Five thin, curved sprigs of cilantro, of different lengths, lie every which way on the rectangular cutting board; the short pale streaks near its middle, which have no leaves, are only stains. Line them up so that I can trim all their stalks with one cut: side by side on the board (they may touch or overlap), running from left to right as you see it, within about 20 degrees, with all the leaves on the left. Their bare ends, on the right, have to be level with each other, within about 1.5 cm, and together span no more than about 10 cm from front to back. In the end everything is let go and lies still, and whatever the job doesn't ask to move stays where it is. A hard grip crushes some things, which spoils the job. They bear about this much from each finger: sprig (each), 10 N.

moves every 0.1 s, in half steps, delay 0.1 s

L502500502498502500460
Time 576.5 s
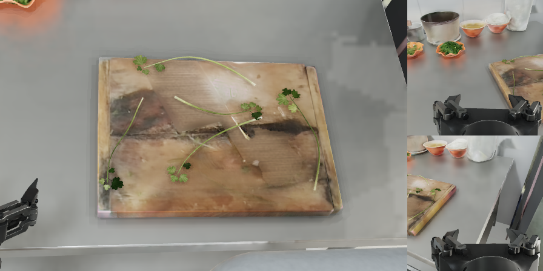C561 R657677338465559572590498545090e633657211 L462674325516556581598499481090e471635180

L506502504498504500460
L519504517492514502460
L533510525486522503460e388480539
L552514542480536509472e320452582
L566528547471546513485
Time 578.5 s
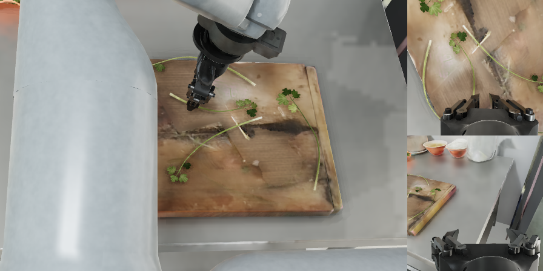C561 R657677338465559572590498545090e633657211 L528708378484599505469500405020e492569334

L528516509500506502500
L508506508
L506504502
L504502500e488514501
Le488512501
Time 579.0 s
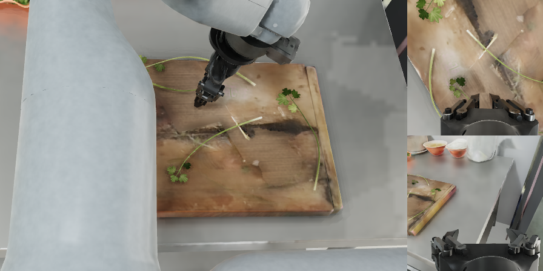C561 R657677338465559572590498545090e633657211 L531710379482598506466499406020e492577335

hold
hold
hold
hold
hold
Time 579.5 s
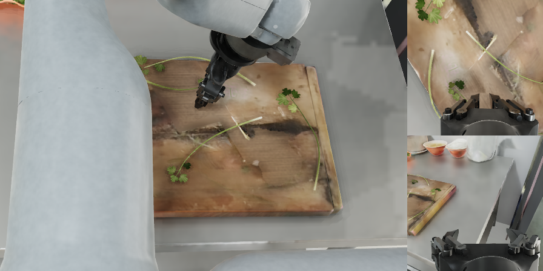C561 R657677338465559572590498545090e633657211 L531710379483598505467499406020e491578335

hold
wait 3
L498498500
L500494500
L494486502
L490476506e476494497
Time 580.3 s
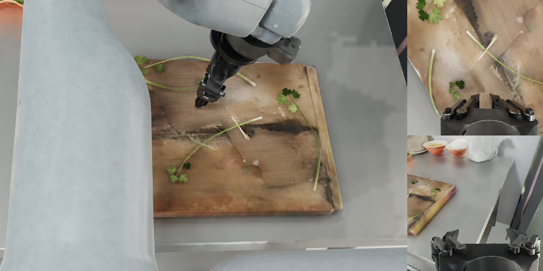C561 R657677338465559572590498545090e633657211 L531709379483598505467499406020e489578335

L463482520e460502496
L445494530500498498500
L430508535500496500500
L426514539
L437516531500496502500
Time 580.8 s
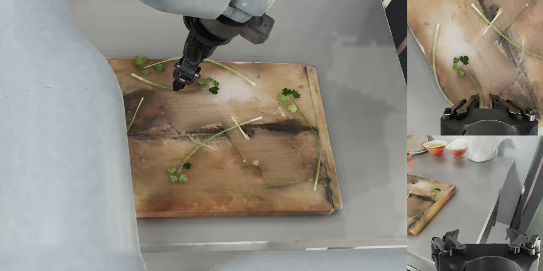C561 R657677338465559572590498545090e633657211 L517708387483598505467500405020e481579334

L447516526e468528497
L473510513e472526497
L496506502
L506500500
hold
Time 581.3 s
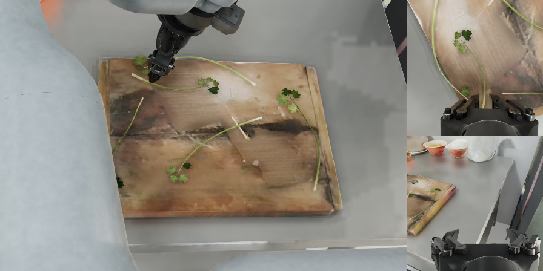C561 R657677338465559572590498545090e633657211 L510710390482598505469499405020e477583334

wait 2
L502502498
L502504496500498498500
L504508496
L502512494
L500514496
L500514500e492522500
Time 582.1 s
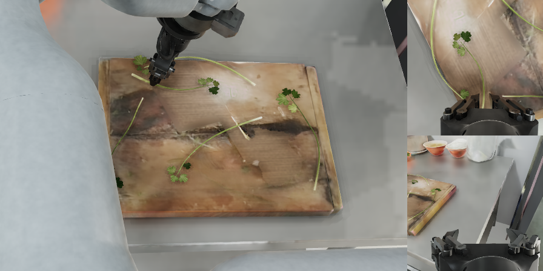C561 R657677338465559572590498545090e633657211 L511712389483598505470499405020e476584334

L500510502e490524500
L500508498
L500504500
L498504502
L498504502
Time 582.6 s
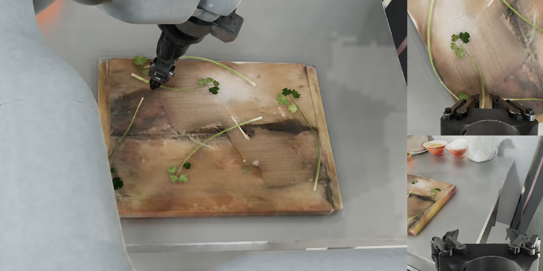C561 R657677338465559572590498545090e633657211 L511714389483598505470499405020e475587334

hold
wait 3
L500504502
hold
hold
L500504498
